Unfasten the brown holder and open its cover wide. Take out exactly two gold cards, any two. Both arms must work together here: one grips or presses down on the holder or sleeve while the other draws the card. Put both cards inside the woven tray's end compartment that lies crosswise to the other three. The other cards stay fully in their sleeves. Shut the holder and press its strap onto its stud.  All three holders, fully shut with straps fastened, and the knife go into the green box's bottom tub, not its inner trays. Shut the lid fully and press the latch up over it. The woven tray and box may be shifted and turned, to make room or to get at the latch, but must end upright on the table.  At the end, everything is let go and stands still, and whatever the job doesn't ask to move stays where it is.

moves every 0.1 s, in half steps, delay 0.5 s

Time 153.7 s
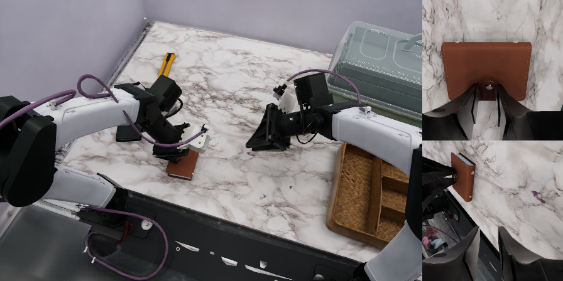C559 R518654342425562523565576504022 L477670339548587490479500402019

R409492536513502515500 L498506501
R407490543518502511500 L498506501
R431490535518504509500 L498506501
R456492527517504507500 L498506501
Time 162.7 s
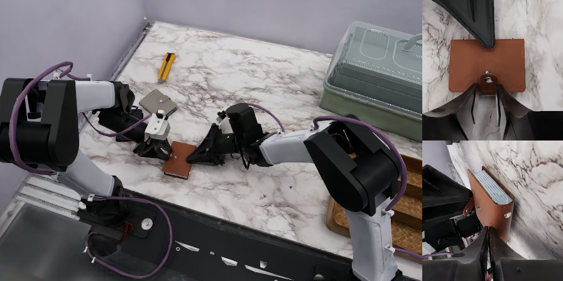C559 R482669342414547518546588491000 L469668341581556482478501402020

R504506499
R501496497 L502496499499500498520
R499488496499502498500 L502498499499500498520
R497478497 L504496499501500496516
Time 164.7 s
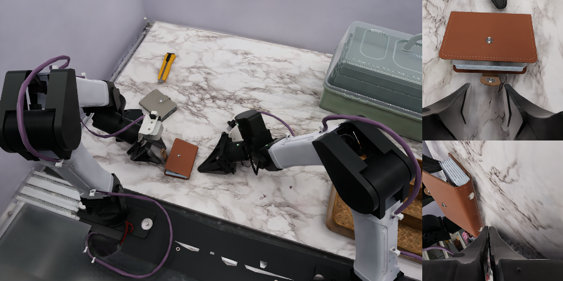C559 R490675337418555516553584486000 L464672343581557485482499402039

R475472521508502512500 L511508490498500492500
R477470520508502512500 L511508490498500492500
R478470518508502512500 L511508490498500492500
R480470517506502511500 L511508490498500492500
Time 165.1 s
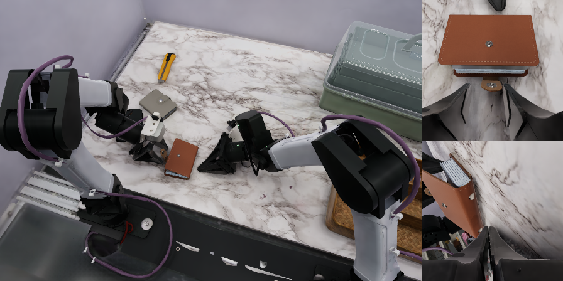C559 R490675337417554517552584487000 L465672343580557483479500402039

R480470517506502511500 L512506492498500492500
R480470517506502511500 L511504494498500494500
R480470517506502511500 L508500499
R480470517506502511500 L504498501
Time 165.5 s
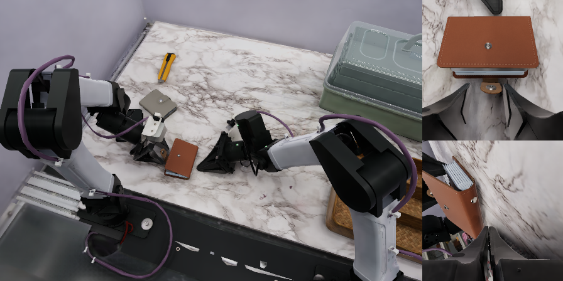C559 R490675338417553517551585488000 L466673342580557482478500402039

R480470517506502511500
R480470517506502511500
R480470517506502511500
R480470517506502511500
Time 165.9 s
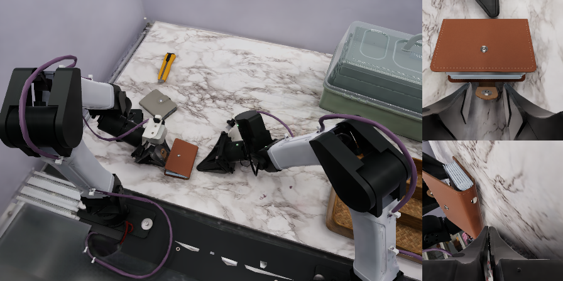C559 R490675338417553517551585488000 L467674341581555482478500402039

R480470517506502511500 L501494497
R480470517506502511500 L503486497
R480470517506502511500 L507476496499500504500
R480470517506502511500 L510468497500500506500
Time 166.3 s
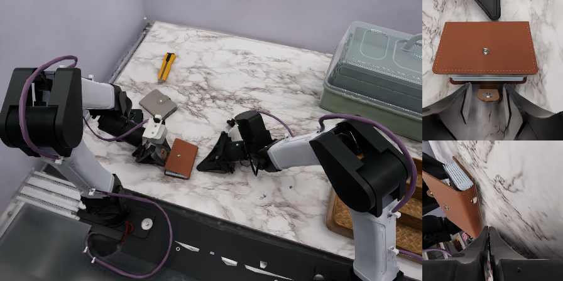C559 R490675338417553517551585488000 L467673341582554482478500402039

R480470517506502511500 L514456498501500510500
R480470517506502511500 L514452498502498514500
R480470517506502511500 L519448500502498514500
R480470517506502511500 L520446504502496514500
R504462511506502511500 L524452503501496516500
R527454506506502511500 L526458502499494517500
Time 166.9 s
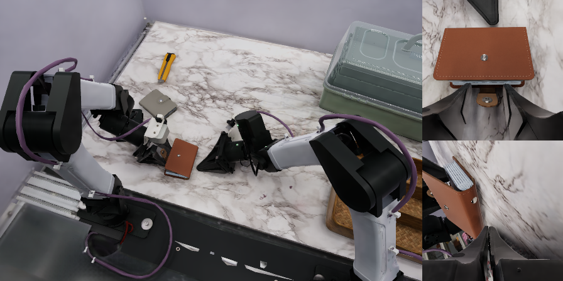C559 R490675338417553517551585488000 L469671340581555481477500403039

R548446499506502511500 L532466502502494518500
R567438493507502510500 L537472509506492519500
R573430493507500510500 L541482516510492518500
R570422494508498512500 L545490521512490517500
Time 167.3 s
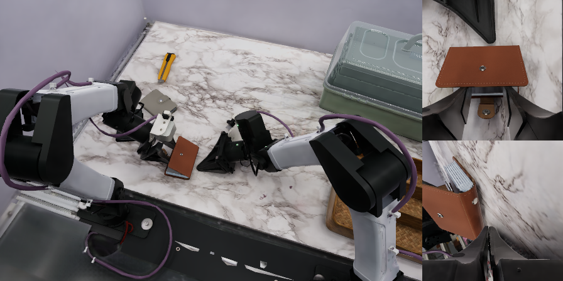C559 R490675338417553517551585488000 L474664339580557481476501403039

R563412492511496515500 L547498527514488518500
R558404492514494518500 L547506529517488520500
R533406498519492521500 L545514529519486519500
R506408506522490522500 L542520533518486517500
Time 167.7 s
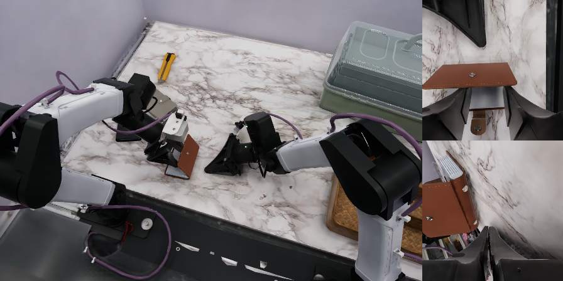C559 R499675336419555519553583484000 L481660333575561476473495404039

R487418511524490522500 L538530534518486517500
R481424512522490522500 L531542532516486518500
R480422515524490522500 L524550530516486516500
R480422515524492522500 L519550532517488513500
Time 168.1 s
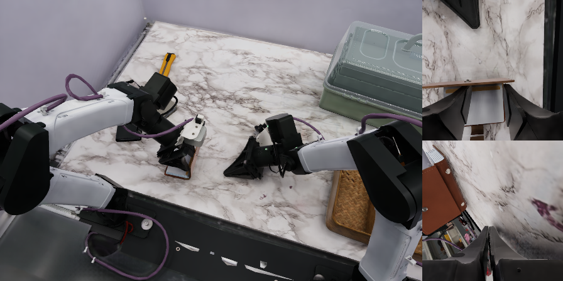C559 R511673333421558518555581479000 L488662331569567475472494404039

R480426517523492520500 L492520540516488505500
R485438518520496517500 L467490547516490497500
R488460516514498512500 L445466549514492491500
R492482513509500508500 L432454543513496487500
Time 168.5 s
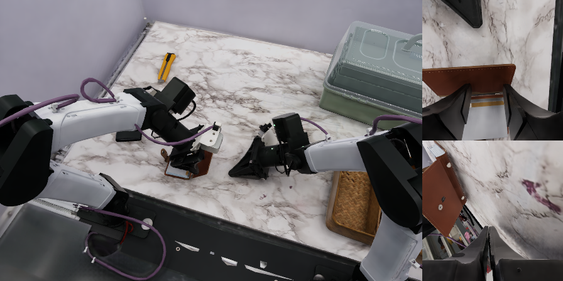C559 R512672333420557517554582479000 L493667330564573477473493404039

R495494512 L455462523509504489500
R497498509 L459466515506508487500
R500502506 L465470516508510487500
R499504504 L461468523508506487500
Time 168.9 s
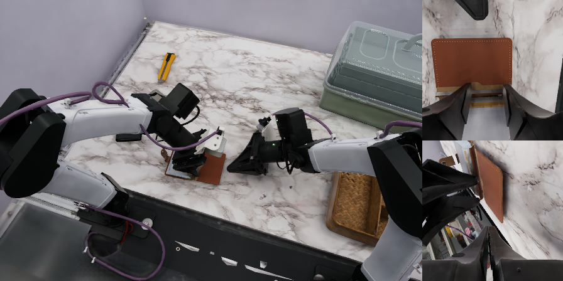C559 R510663333415550518548587488000 L490669334564575482480494402039

R501506504 L476470523511506488500
R501506504 L481474521511508490500
R501506504 L485478519511508490500
R501506502 L482482523510506493500
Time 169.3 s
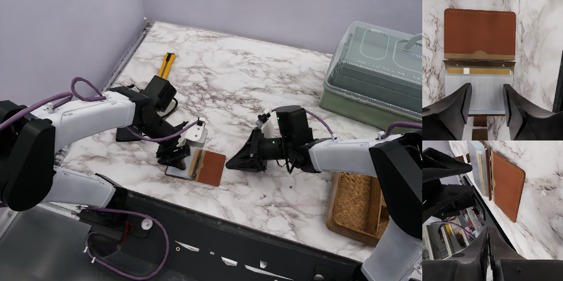C559 R510662334414547519546588490000 L481667336567572482481493402039

R501506502 L482484523510506493500
R501506502 L484486522508506493500
R501506502 L484486522508504493500
R501508502 L484486522508504493500
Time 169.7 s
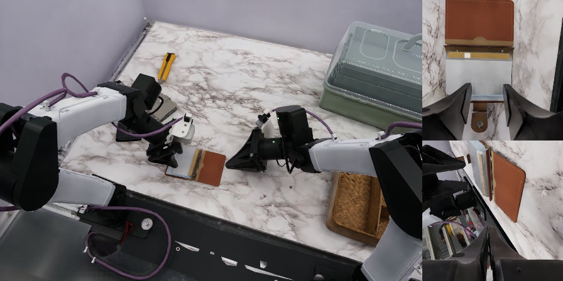C559 R510662334414547519546588490000 L476665337569570482480495402039

R502508499 L488484521509504495500
R502506499 L494484519509504495500
L499484517510504497500
L499484517508502498500
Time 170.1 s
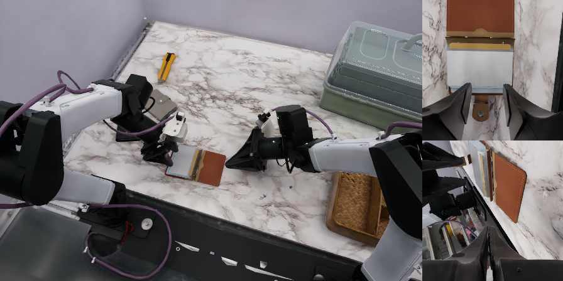C559 R510662335414547520546588490000 L473666338571568482479495402039

L499486517508502498500
L500486519508500498500
L501488516506500498500
L501494508
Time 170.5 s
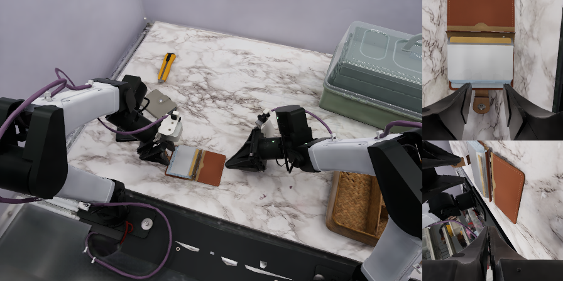C559 R510662335414547519546588490000 L472666338572567482479496402039

L499498504
L500500500
hold
hold
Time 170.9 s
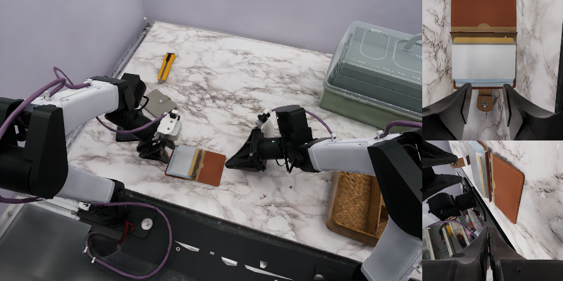C559 R510662335414548519546588490000 L472664339572567483478499402039

hold
L488506502500498500505
L478510503500498500505
L475512502
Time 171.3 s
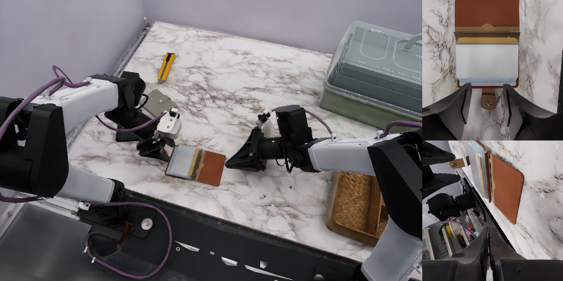C559 R510662335414548520547588490000 L472664340572567483478499403039

L480518498
L487520494
L489522493
L491520492
L493524490
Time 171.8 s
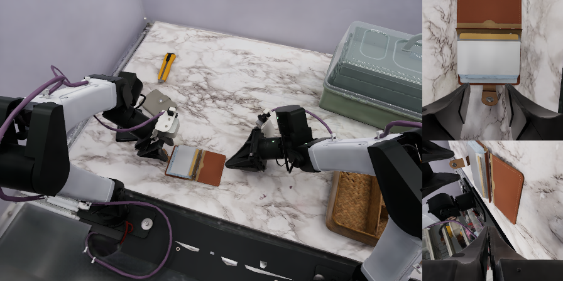C559 R510662335414548520547588490000 L469664341573567485480499402043

L494528489
L494532489
L494530487
L494524489
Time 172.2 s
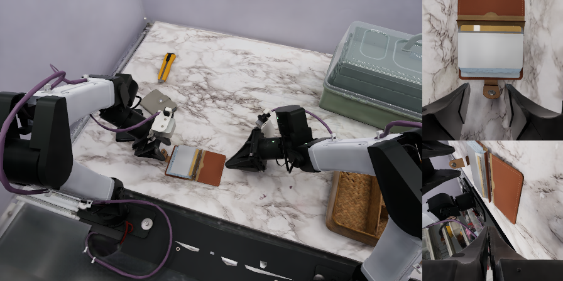C559 R510662335414548520547588489000 L468666342573566485479500402043

L494518489
L497516490
L496516489
L496516489
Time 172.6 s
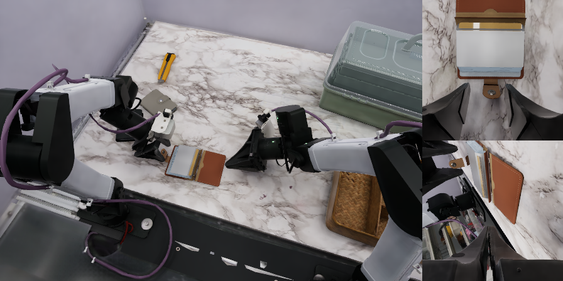C559 R510662335414548520547588489000 L468668342573566484479500402043

L496514489
L496508495
L497504499
hold
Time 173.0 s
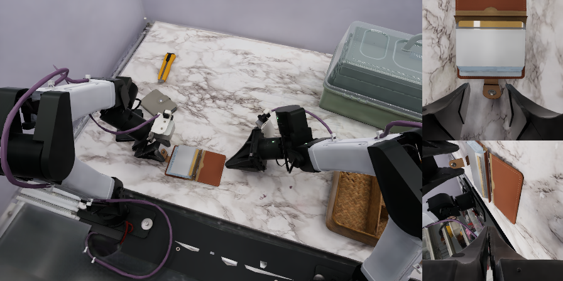C559 R510662335414548520547588489000 L468668342573566484479501402043

hold
hold
hold
hold
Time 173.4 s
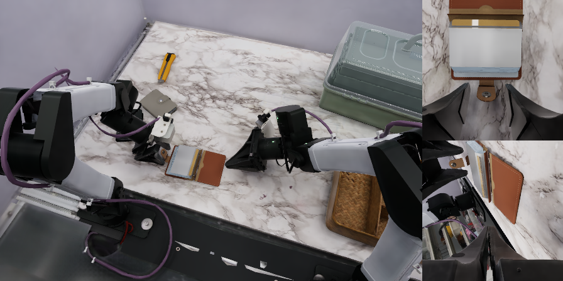C559 R510662335414548520547588489000 L467670341573566484479500402043

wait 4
L497502499501500502492
L497502499501500502492
L497500499501500502484
L500500500501500502484
L501498502502500499484
L501498502502500499484
L500498500500500500487
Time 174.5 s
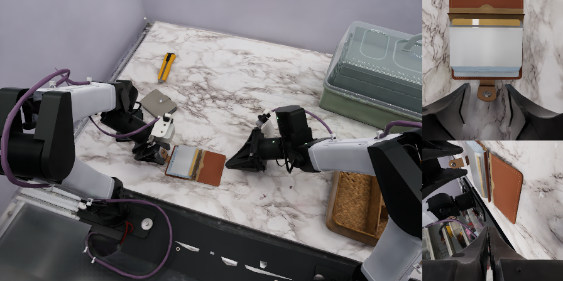C559 R510663335414548520547588489000 L467670341573567484479499402036

L500498500500500500487
L502498499500500500492
L500498500500500500492
L500498500500500500492
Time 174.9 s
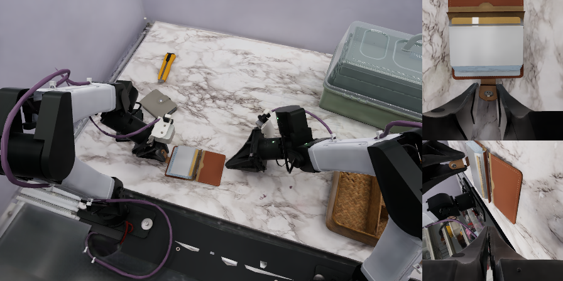C559 R510663335414548519547588489000 L467670341572567484478500402020

hold
hold
hold
R478508505501498502514
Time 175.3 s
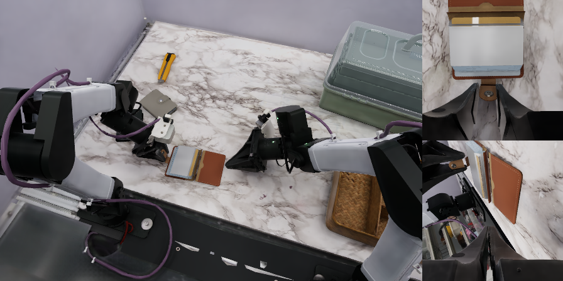C559 R510663335414548519547588489000 L467670341572567484478500402020

R455516510501498504512
R433524515502498508511
R421528521503500510500
R433510526507502510500
R440496536510504511500
R445490539512504511500
R443492539512504511500
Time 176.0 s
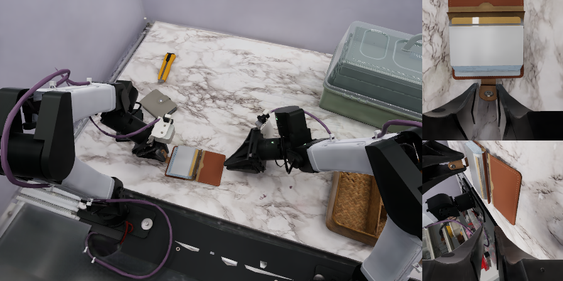C559 R508665334414548518547588488012 L467670341572567484478500402020

R449498529509502508500
R463504521506502506500
R473504521506502506500
R480508521506502506500
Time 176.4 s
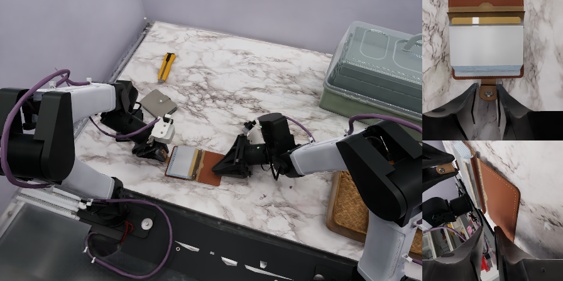C559 R500669335413546518545589488012 L467670341572567484478500402020

R481510519506502504500
R481504519506502504500
R482510516505502503500
R484516516
